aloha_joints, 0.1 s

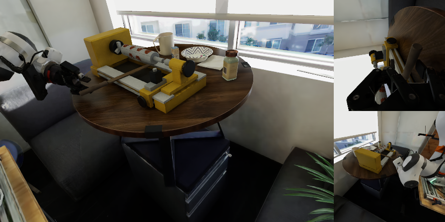R joints 12 17 29 -137 -73 86 72, 437 49 66, 35 -91 -23, 0 25 -97, 48. Camera 218 -588 370, 54 59 -60, 67 -73 -11
[0.205, 0.305, 0.501, -2.399, -1.272, 1.507, 1.263, 0.54]

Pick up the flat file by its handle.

[0.192, 0.251, 0.500, -2.467, -1.311, 1.566, 1.261, 0.55]
